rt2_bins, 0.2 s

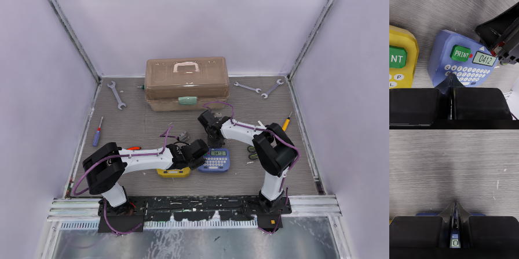R 286 -97 23, 35 -1 -94, -1 -100 1, 6. L 189 -36 59, 48 -30 -82, 32 -81 48, 0. Camera -171 -9 972, 50 1 -87, -1 -100 -1

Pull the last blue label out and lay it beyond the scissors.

0 133 128 130 127 125 127 255 128 128 128 128 128 128 255
